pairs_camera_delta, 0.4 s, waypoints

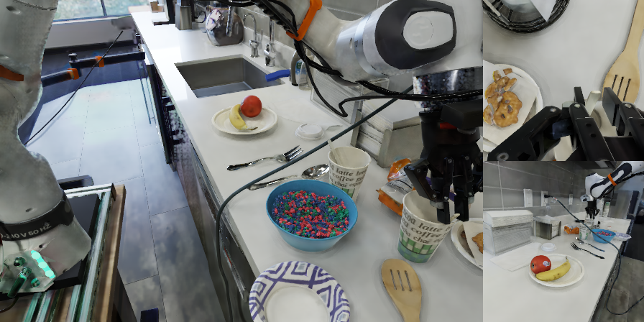R 330 83 492, 15 98 15, -99 16 -5, 26. Camera 485, -4 -84 -55

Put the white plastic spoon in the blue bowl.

position x=-1 y=-2 z=+0 rotation rx=+0.0 ry=+0.4 rz=+0.2 grip=-26
